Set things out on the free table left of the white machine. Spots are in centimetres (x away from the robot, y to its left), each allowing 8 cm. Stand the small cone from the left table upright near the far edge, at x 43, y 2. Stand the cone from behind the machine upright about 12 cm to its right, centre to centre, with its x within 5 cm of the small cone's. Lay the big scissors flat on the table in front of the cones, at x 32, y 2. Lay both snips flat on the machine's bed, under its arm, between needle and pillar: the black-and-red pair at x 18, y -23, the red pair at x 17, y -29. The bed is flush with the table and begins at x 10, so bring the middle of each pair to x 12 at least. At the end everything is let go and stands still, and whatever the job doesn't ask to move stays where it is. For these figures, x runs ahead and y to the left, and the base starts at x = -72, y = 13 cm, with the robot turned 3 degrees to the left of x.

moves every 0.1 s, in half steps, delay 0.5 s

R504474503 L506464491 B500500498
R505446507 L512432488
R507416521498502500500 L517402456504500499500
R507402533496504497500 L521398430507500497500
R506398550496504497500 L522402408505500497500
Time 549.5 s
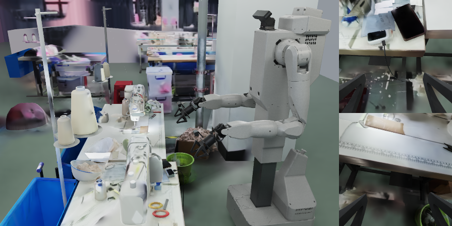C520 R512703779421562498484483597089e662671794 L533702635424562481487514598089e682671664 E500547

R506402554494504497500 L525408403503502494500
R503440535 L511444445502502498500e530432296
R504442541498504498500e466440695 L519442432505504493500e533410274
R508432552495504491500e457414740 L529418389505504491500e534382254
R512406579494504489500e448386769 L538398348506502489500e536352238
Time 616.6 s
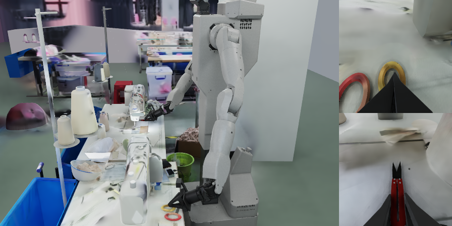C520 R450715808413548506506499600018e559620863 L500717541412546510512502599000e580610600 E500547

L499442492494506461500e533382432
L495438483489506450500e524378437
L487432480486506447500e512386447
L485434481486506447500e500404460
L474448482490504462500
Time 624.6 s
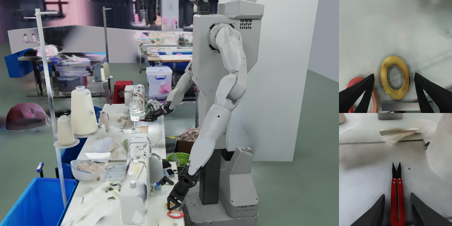C520 R450715808412548506506499600037e559619864 L502720544460590514536501593062e578591588 E500547

R550452542502480500500e516420565 L500498500500500500460
R547458550502478500500e513416561 L505480509502502502460
R544464541500476502500 L505480509
R551462548500474502500 L510466512501504504490
R547464552502476500500 L507470495
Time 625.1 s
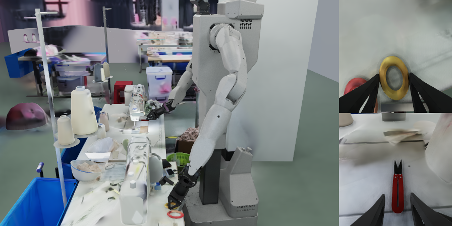C520 R457709809413549498498500600037e561613869 L502720544460590515536501593046e578591587 E500547

R547474564502470500500 L518458531504504511490
R546480572500462500500 L522452566507508519490
R518504555502476500500 L529450614513514520490
R486526536506496501500 L527456617507512517490
R482516497 L515460628506512511490
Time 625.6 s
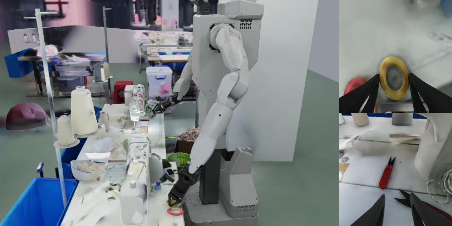C520 R468702821415549481478500597037e563595882 L503718549458589518539500592046e582586585 E500547

R492498474494498501500 L506466634507512507490
R498490488 L496468635503512505490
R496490499 L492472634500512500490
R496490501 L488474634499516496490
R496490499 L480474634497516495490
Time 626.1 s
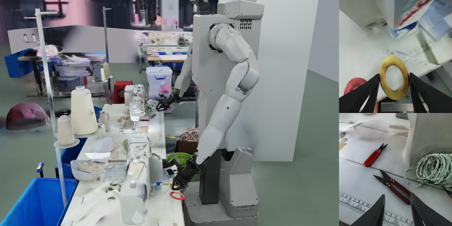C520 R473705832419550469463499593037e561584888 L508709575447581527547501588046e591575581 E500547

R496490499 L467476635497518495490
R498494500 L453474636496520497490e489532508
R498496498 L439474638496522499490e480550515
R498496498 L438478644496524497490
R500496498 L447492648499528492490
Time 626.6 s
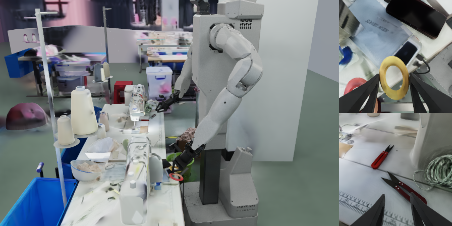C520 R473705829420550466462500592037e562587887 L508706609453582532557500582046e592572580 E500547

L431488637501530496490
L400476622498530502490
L384468614497530506490
L388474608499530504490
L427480570501518504490e446546534
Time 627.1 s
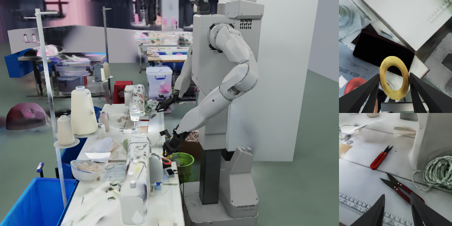C520 R472704830420549467462500592037e562586887 L498703642466586537572499569046e585582584 E500547

L429484566499516504490e446544538
L460494538498512500490
L447498559498514498490
L452484551502512502490
L421478565501516506490
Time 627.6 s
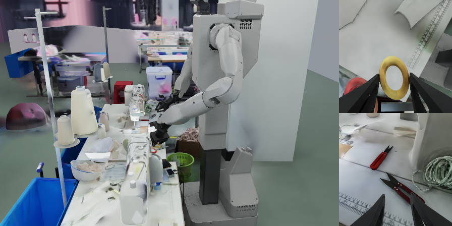C520 R473704830420549467462500592037e562586887 L475699669475586544587500549046e569598593 E500547

L442480548501512504490
L427486556497512504490
L450484551500512502490
L432484565499514504490
L448480553501512504490
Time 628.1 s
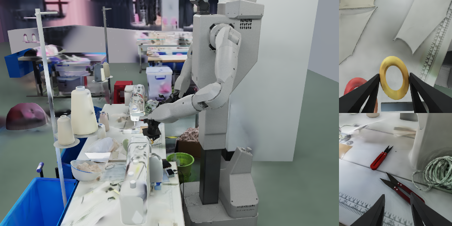C520 R473704830420549467462500592037e562586887 L467699681482587546593499538046e557606601 E500547

L429482558499512504490
L450484551502510502490e455514544
L430484560501512504490e440514560
L449484553502510502490
L440488564500512502490
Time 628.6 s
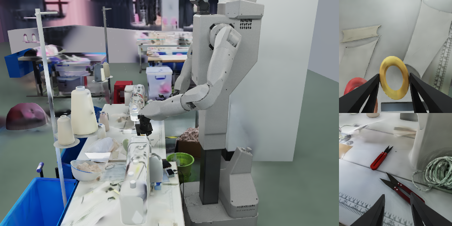C520 R472704830420549467462500592037e562586887 L454700693486588546596500528046e544610610 E500547

L450482551502510502490
L428478558501510504490
L446478550502510502490
L430478558501510504490
L447476553504510503490
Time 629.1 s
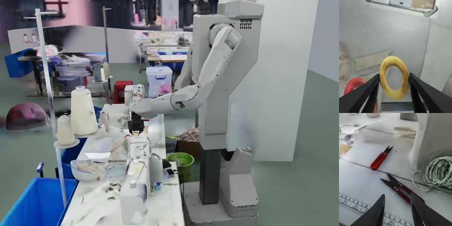C520 R472704830420549467462500592037e562586887 L444699707492587548598498518046e531613622 E500547

L434476559502510502490
L448476551502510502490
L440500550497506504490
L457508544
L455522546494502501490
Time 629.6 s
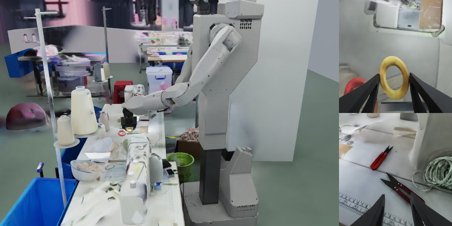C520 R472704830420549467462500592037e561586887 L430697719495587550599499511046e519613636 E500547

L463516545
L468536538491498503490e481506586
L479554533491496503490
L490556525494496501490
L506550517496498497490
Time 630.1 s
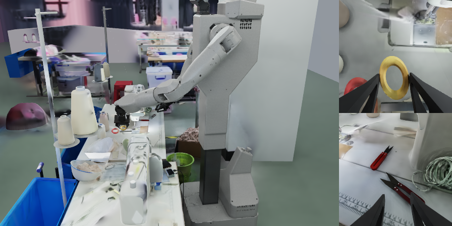C520 R472704830420549467462500592037e561586887 L420700729498587549600499505046e509613653 E500547

L504532511
L496518501
L494508497
L493502495
L495500495
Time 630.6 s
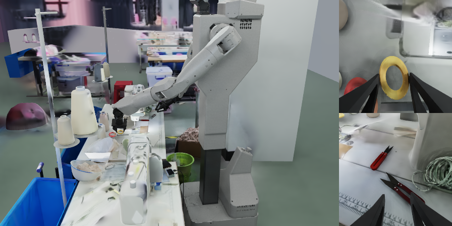C520 R472704830420549467462500592037e561586887 L415712736496590543600501507046e505614670 E500547

L495498493
L495496493
L495496493
L495496493
L497496493
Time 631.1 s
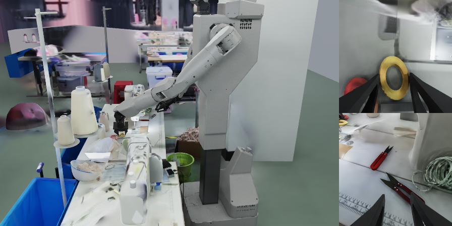C520 R472704830420549467462500592037e561586887 L415716737496590543600501507046e506616675 E500547

L499498494
L499496496
L500496500
R480514509500500500463
R462530521502500502463
R456536522502502502478
R466534509
R480526501
R486520500
R492514501
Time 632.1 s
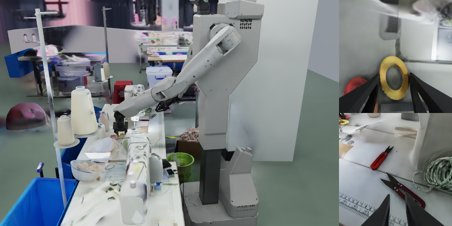C520 R469707832420549466461499592002e561588886 L415716737496590543600501508046e506616675 E500547

R496510501
R498504498
hold
hold
hold
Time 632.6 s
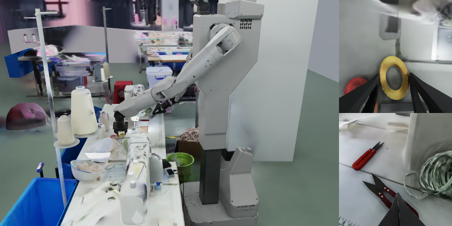C520 R464713834419548467461499592000e561596882 L415716737496590543600501508046e506616675 E500547

R506504499
R512508500
R520506501
R528506502
R546506501
R558508503
R562512501
R556510502
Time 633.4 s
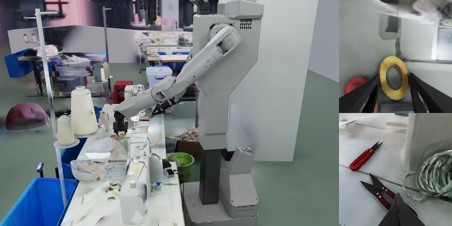C520 R464713833418547467462499592000e562597882 L415716737496590543600501508046e506616675 E500547

R538506504
R526504504
R518496503
R514488502
R513474506501492496500
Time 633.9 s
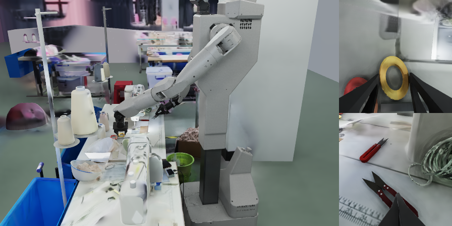C520 R472713833418546467462499593000e564595883 L415716737496590543600501508046e506616675 E500547

R507458507500484498500
R506460515502464500500
R507468519502448502500
R504476525504444503500
R498478528504446503500
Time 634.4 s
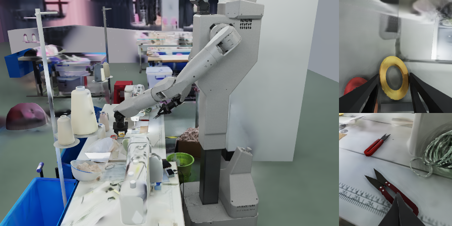C520 R476712833420548465460500592000e563591885 L415716737496590543600501508046e506616675 E500547

R499476522502446502500e490494500
R499478522502446502500e490504497
R502494516500454502500
R503512505500458500500
R491508493500478502500
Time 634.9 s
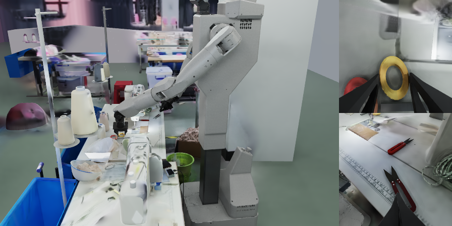C520 R480706834443549434425501566000e559584888 L415716737496590543600501508046e506616675 E500547

R487498492
R497494495
R504496501
R504498503
R504498503
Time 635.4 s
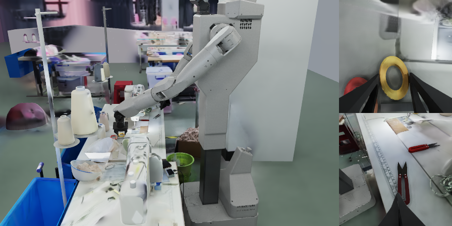C520 R480705838472550418405500532000e557586886 L415716737496590543600501508046e506616675 E500547

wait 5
R500496500500500500540 L500498500500500500514
R500498500500500500540 L500498500500500500511
R500498500500500500540 L500498500500500500510
R500498500500500500520
R498496500498500500507
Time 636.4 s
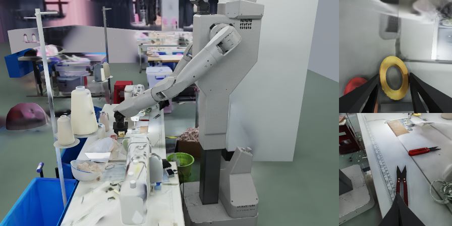C520 R479705837472549418405500532000e556588886 L415716737496590543600501508046e506616675 E500547

hold
hold
L500496502
hold
L500496502
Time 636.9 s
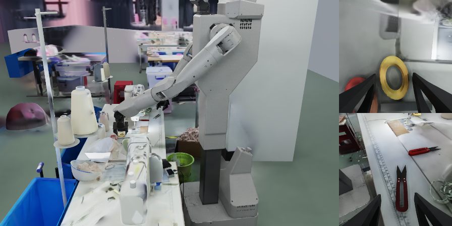C520 R480704837472549417405500532049e556588886 L415716736496590543600501508056e506616675 E500547

R490512488500504500500
R481526479500506500500
R480534471500506500500
R482534469
R487526478498502500500
R490522488
R495514491
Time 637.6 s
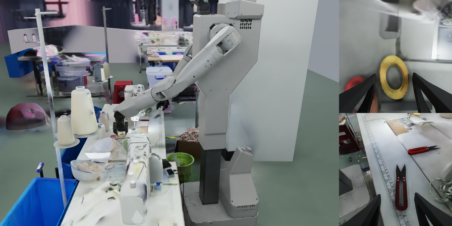C520 R478708836470549418406500534049e556591884 L415716736496590543600501508056e506616675 E500547

R499510494e510518487
R499504496e511512492
R503504496
R511506496
R506502499
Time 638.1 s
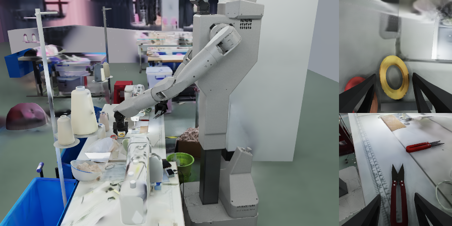C520 R475714832469549418407500536049e556599880 L415716736496590543600501508056e506616675 E500547

hold
hold
hold
R500498500500502500460 L501480496
R500498498500500500460 L499464494
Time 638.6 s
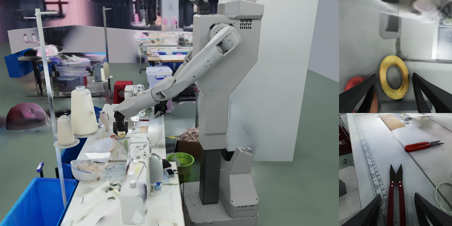C520 R475714832469548418407500536049e557601879 L415716736496590543600501508056e506616675 E500547

R502498498500500500465 L498446463500494500500
R498496500500500502477 L492434434500486500500
R498482488500508502477 L502444409500484500500
R500482488500508500477 L513464411500486502500
R509474479500508498490 L529472415500484500500
R499480494502508500490 L534476434500488498500
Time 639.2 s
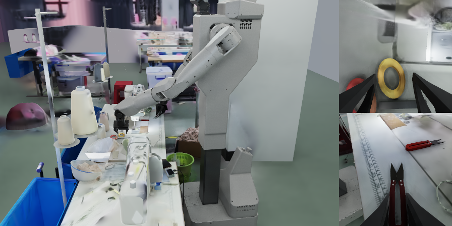C520 R475714832469549418407500536023e557600879 L416711737496590543600500508056e507615667 E500547

R491476468500524500490e523482510 L550480437500488498500
R488486474500522500490e522492503 L546482448500490498500
R498482445496528499490 L560478440500488498500
R504492460498520500490 L547484440498488500500e558504438
R496492447498528498490 L571478422500486498500e581502417
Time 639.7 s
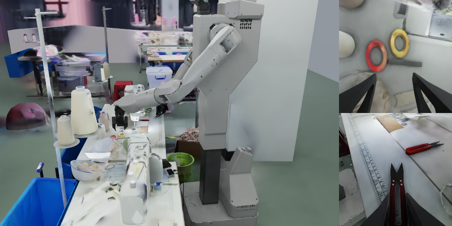C520 R476712828463549421409500542023e559598881 L418698718490590542598502520056e514614645 E500547

R469488437500546500490 L592478401498482498500
R460484415496552501490 L605476396499482496500e611484393
R464490404494550501490 L604478386499480496500e614476398
R460500413496550499490 L585482404498482498500e595476417
R475498440496530499490 L554492439498490498500e558482450
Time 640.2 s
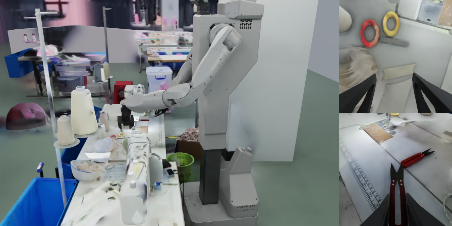C520 R470710820441551438427498568023e564599880 L430692704484590541595503531056e529614625 E500547

R468496445494528501490 L540496464498494498500
R466494469498524502490 L520498491
R456498459498526502490 L512494502
R471500465498518500490 L504496501
R463500454498522502490e506556436
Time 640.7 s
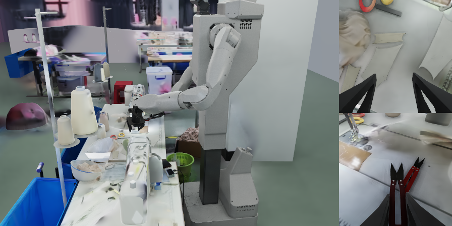C520 R463710802422550462456500590023e569610872 L447688685481591538591502542056e545612611 E500547

R471502467500520502490e506544448
R468506473500518502490e498542447
R469510467498514500490
R471510479498510500490
R476506486498506502490 Le493488495
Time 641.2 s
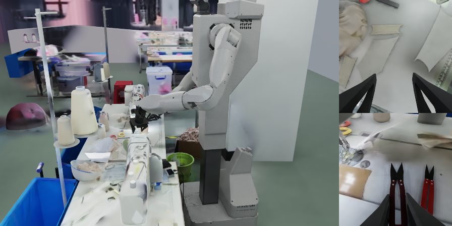C520 R455711794416549478474499597023e570622861 L449687685480591537590502543056e549611608 E500547

R485504494 Le493488495
R490504502
R492500501 L490490498
R495498503 L494494499
L500498502
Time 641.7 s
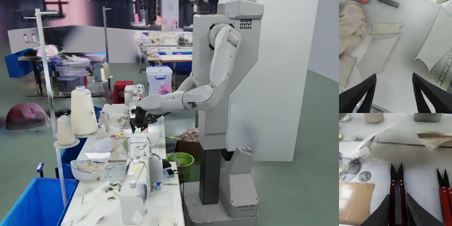C520 R448714788414549488486501599023e569630852 L450688684480590538590501544056e549611608 E500547

hold
hold
hold
hold
hold
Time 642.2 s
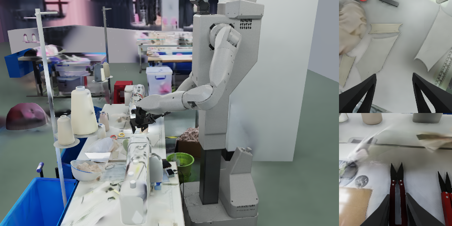C520 R447714789413548489487500599023e568631850 L450688684481591538590501544056e549610607 E500547

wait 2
R500498500500500500519
R500498500500502500519
R500498500500500500517
R500496498
R500496498
hold
R498496500
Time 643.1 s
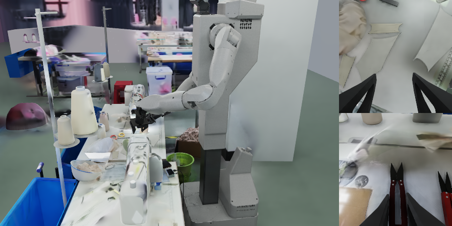C520 R447715789413549489487500599038e568631850 L450688684481591538590501544056e548610607 E500547

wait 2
R512486502
R524476504
R545464507
R562460520
R577454524
R583452525
R570460519
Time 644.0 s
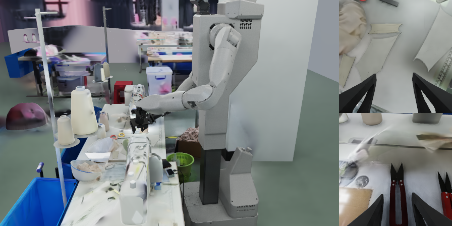C520 R448712787413548488486501599041e570629852 L450688684481591538590501544056e548610607 E500547

R554472516e536464530
R527484510e523482512
R512494504
R502496498
R500496498
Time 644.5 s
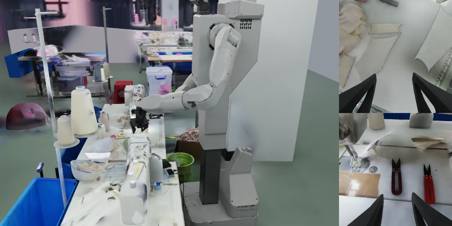C520 R466701792413549488486500599041e578620862 L450688684481591538590501544056e548610607 E500547

R500496500
R500496500
hold
hold
hold
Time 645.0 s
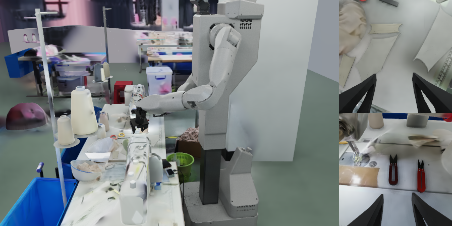C520 R468700794413549489487500599041e581617865 L450688684481591538590501544056e548610607 E500547

hold
hold
hold
hold
hold
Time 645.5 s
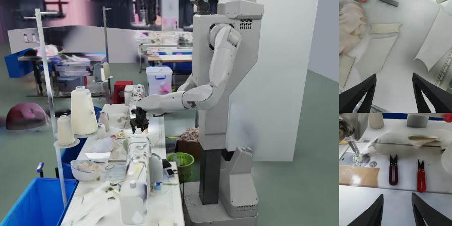C520 R468700794413549489487500599041e581617865 L450688684481591538590501544056e548610607 E500547

hold
hold
hold
hold
hold
